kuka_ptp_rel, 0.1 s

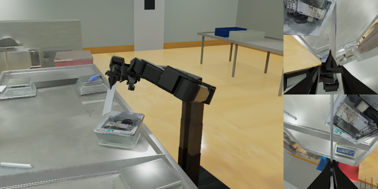R joints -93 58 67 -117 91 -18 -76, 498 -170 333, 42 42 -80, -90 27 -34, 4. L joints 114 -35 -85 100 -84 33 50, 490 -7 414, 16 -71 -69, 91 -16 38, 39. Torso joints 120. Base. Camera 1083 1244 843, -46 -82 -34, -87 49 0

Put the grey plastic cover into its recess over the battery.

R: PTP_REL {A1 -0.10, A2 -0.27, A3 0.16, A4 0.00, A5 0.11, A6 -0.06, A7 -0.44}
R: GRIP(0.0)
L: GRIP(40.0)
